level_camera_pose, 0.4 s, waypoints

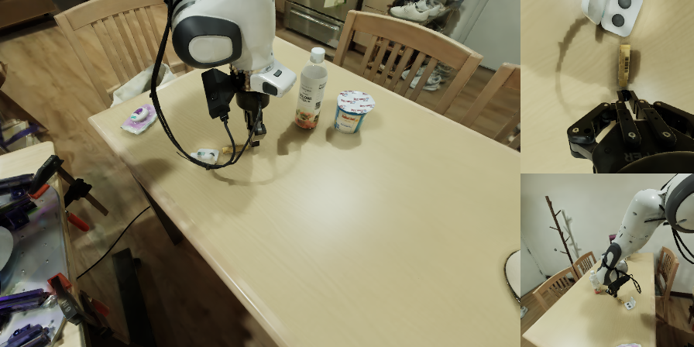R -14 489 503, 0 100 0, -27 0 96, 15. Camera 516, 0 78 63, 100 0 0
R496622376500600500473500596015

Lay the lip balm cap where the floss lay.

R490616387500600500473500596000
